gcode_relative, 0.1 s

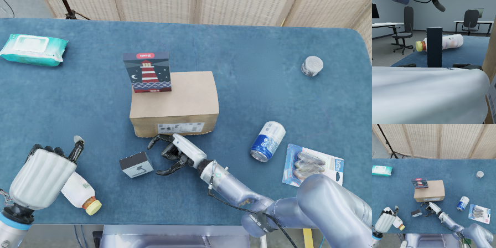R 331 67 53, -38 92 -7, 92 38 0, 64, tips -12 92 118, -24 147 132, -26 82 77, -42 82 68, -57 81 56. L 304 264 181, 59 8 -80, 63 -67 40, 89, tips 9 76 130, 23 155 139, 34 77 102, 40 80 69, 56 80 59. Camera 148 7 758, 38 -3 -92, 2 -100 4

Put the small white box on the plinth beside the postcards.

T1 G91 G1 X-2.7 Y6.1 Z-0.4 A0.0 B0.0 C0.0 S61.3
T2 G91 G1 X0.0 Y0.0 Z0.0 A0.0 B0.0 C0.0 S94.1
